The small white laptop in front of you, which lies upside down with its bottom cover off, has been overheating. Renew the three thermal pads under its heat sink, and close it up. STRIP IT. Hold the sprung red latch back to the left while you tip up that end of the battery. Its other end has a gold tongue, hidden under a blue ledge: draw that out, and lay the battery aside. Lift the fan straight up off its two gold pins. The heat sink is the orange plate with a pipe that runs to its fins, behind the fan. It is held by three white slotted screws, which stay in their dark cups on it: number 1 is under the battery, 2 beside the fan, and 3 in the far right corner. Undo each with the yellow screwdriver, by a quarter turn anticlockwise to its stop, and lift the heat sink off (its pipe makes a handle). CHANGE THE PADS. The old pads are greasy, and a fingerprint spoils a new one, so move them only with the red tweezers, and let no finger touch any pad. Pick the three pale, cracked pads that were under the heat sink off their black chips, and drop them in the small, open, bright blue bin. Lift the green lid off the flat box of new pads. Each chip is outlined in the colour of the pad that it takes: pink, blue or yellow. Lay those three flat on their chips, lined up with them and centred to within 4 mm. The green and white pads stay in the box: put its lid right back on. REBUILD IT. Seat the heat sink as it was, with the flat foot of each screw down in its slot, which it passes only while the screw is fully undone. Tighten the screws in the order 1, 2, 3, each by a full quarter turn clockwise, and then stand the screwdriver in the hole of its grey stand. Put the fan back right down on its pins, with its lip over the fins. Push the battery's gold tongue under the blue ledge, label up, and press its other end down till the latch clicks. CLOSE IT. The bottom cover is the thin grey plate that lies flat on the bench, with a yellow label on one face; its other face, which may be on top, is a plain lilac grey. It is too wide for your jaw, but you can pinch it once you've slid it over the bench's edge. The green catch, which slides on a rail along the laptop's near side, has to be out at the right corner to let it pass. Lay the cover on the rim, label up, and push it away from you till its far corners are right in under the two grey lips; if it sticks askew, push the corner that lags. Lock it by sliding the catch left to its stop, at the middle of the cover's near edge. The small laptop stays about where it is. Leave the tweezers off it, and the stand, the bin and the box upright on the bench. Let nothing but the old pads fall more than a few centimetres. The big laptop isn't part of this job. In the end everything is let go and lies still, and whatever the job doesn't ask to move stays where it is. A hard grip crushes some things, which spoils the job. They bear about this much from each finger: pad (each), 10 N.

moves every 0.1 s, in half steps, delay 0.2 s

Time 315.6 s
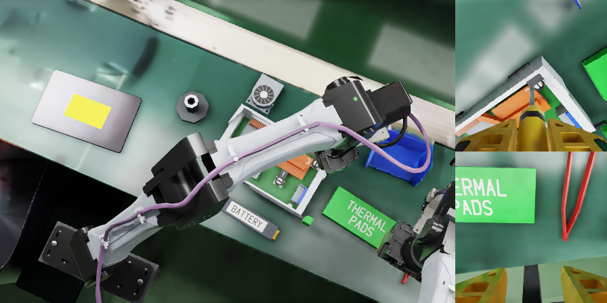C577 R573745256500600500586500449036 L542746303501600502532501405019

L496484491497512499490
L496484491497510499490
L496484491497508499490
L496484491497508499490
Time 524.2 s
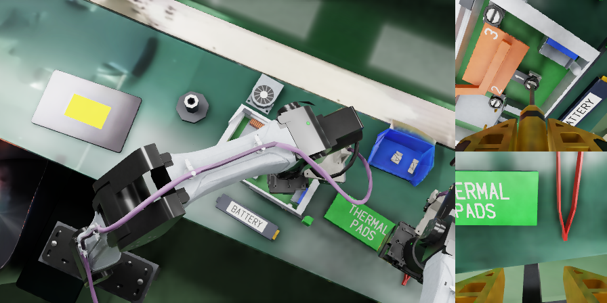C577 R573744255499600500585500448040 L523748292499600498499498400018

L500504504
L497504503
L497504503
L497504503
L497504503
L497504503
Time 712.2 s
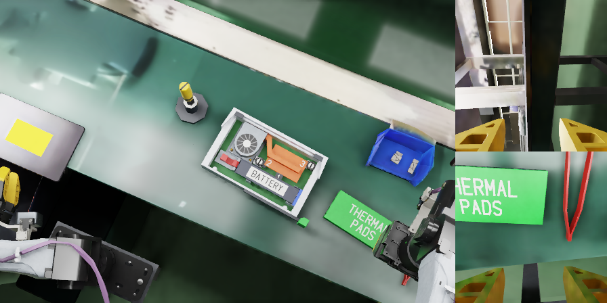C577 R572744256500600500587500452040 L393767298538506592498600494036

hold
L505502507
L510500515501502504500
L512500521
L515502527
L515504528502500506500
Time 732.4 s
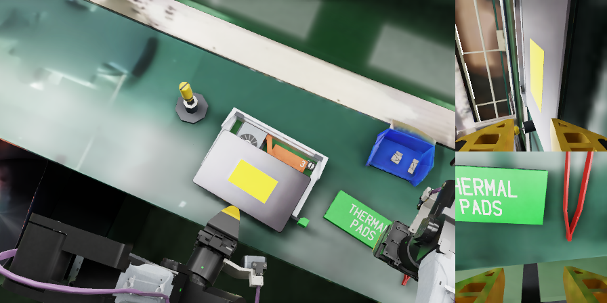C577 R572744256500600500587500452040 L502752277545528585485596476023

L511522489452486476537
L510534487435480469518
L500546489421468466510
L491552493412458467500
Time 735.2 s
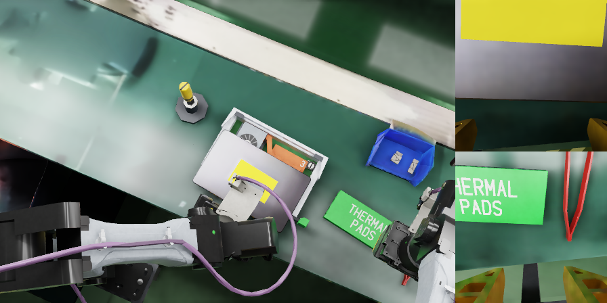C577 R572744256500600500587500452040 L500762274516593532587501451080

hold
L505498509
L510498515
L515498522
L518500523
L518506523
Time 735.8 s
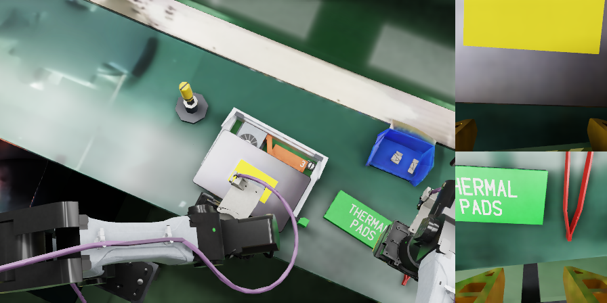C577 R572744256500600500587500452040 L501761276518593533588500453080

L515510522499506503500
L514512525
L516510526
L523508526
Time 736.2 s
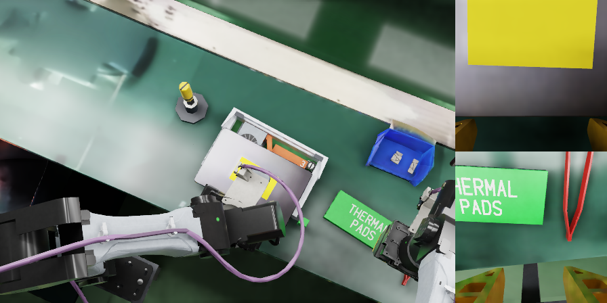C577 R572744256500600500587500452040 L503760279517593531588500452080

L526506529504504500500
L524502529506504498500
L524500529506502498500
L524502529506502498500
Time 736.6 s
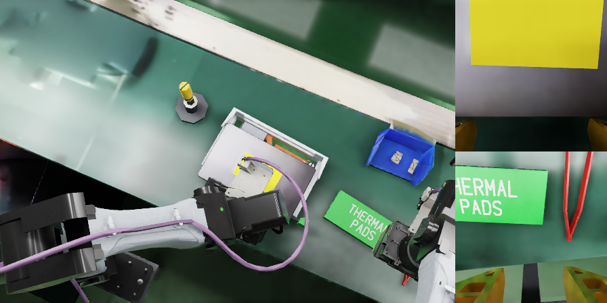C577 R572744256500600500587500452040 L504760282517594530587500452080

L524502529506502500500
L522506528506502500500
L519508527504504500500
L516510524
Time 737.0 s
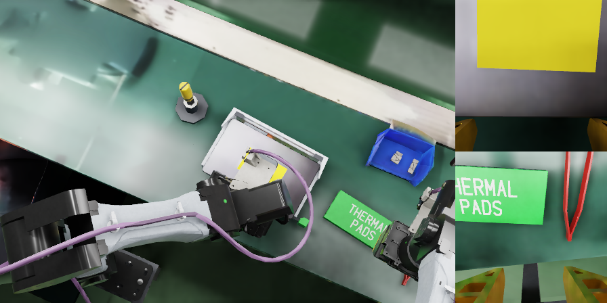C577 R572744256500600500587500452040 L506759284517594530588499452080

L518512523
L515514518
L513514512
L512514508
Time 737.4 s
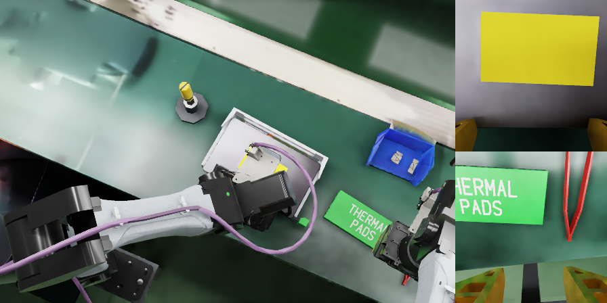C577 R572744256500600500587500452040 L507758287517594531587500451080

L510514509
L512514508
L511514506
L509514507
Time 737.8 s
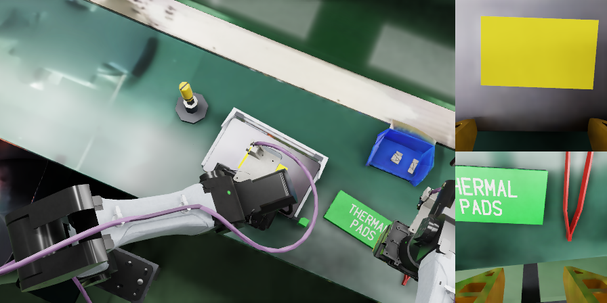C577 R572744256500600500587500452040 L508758287517594531587500451080

L507514506
L507514506
L507514506
L507514506
L507514506
L507514506
L507514506
L507514506
L507514506
L506504504
L505496502
L503488497
L499482492
L489484478
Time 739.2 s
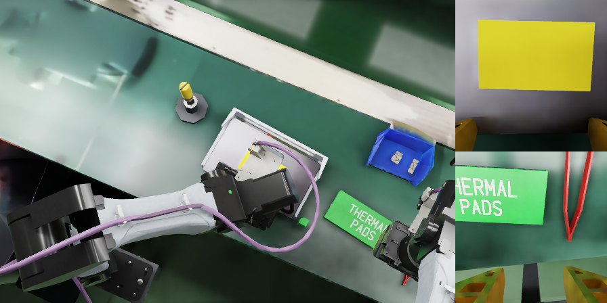C577 R572744256500600500587500452040 L508758287518593531587500450080

L479490467
L473494463
L465504466503494501500
L464520480502492506500
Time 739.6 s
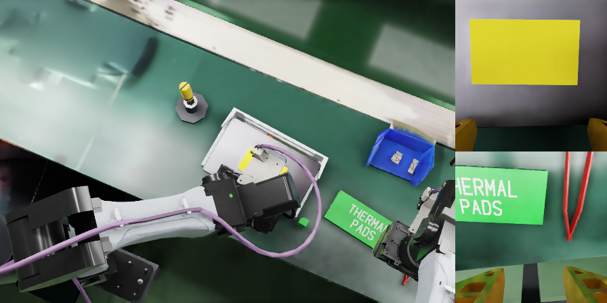C577 R572744256500600500587500452040 L510756284521593530585498448080

L468530489504492505500
L476528499504492505500
L481528501505494502500
L487520501504496500500
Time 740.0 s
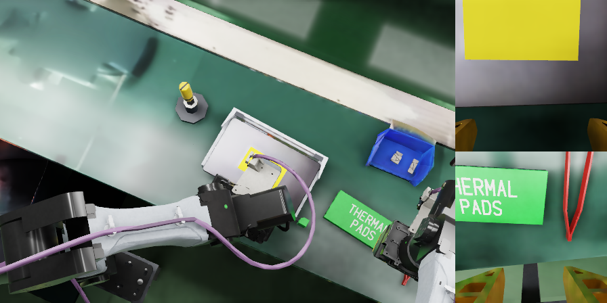C577 R572744256500600500587500452040 L506759281519594530586499449080

L487518501505496502500
L487514501505496502500
L487512501505496502500
L485512501504496505500
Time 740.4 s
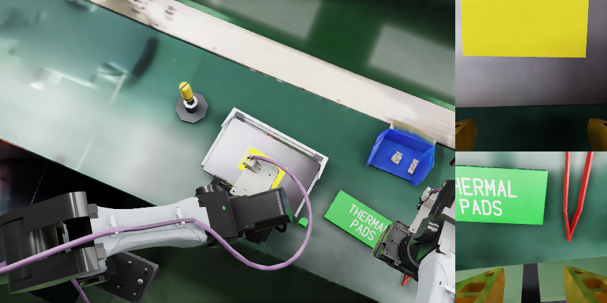C577 R572744256500600500587500452040 L507759281520593530586498449080

L485514499504496505500
L485512499504496505500
L489508500
L496502501
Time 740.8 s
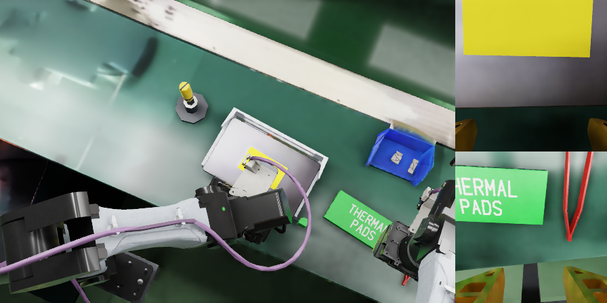C577 R572744256500600500587500452040 L505761281518593531587500450080

hold
hold
hold
hold
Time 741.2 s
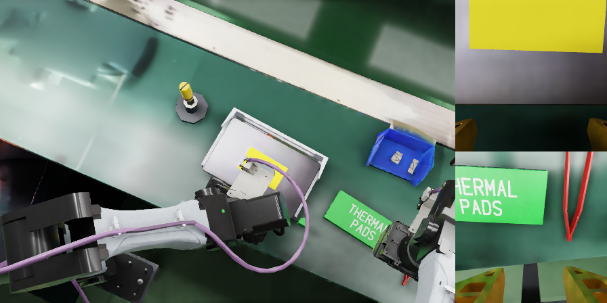C577 R572744256500600500587500452040 L505761282517593532587501451080

L504500505
L508500510
L510498515
L514496518
L519490521
L523488521
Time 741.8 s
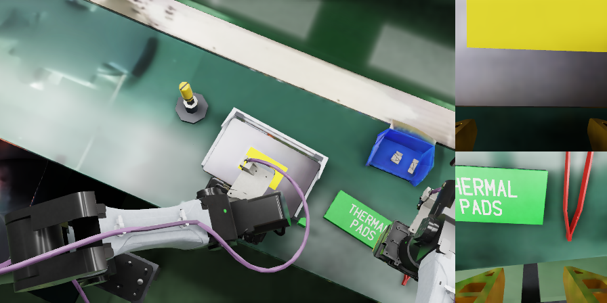C577 R572744256500600500587500452040 L504763282516593532588502452080

L525486520500504494500
L525486520500504494500
L524486518499504496500
L526486522499504496500
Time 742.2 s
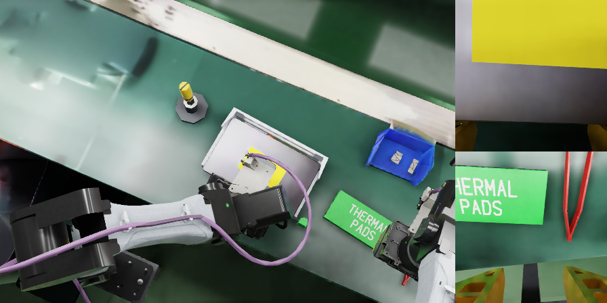C577 R572744256500600500587500452040 L505763284515593533588502452080

L526486522498504494500
L524484523500504494500
L526482522502502493500
L525482520503500492500
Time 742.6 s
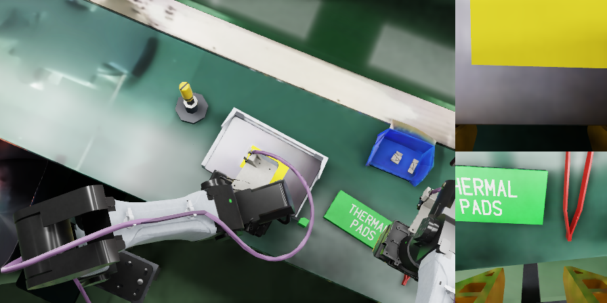C577 R572744256500600500587500452040 L506763285515594531587502451080

L525480520503500492500
L525480520503500490500
L525480520503500490500
L525480520505500490500
